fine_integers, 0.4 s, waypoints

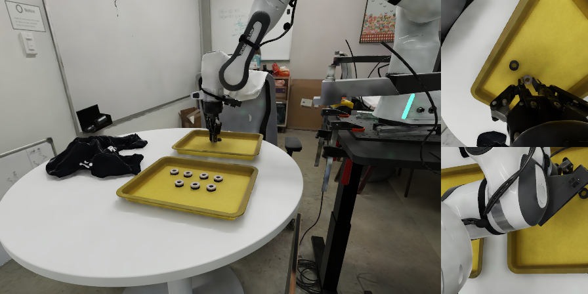R 642 -20 26, 2 0 -100, -57 82 -1, 25. Camera 403 872 342, 21 -91 -36, -97 -22 -1
64239,-2031,2550,-9366,29834,-107,2533

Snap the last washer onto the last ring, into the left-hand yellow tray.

63338,-6277,5257,-9355,29984,-2,0
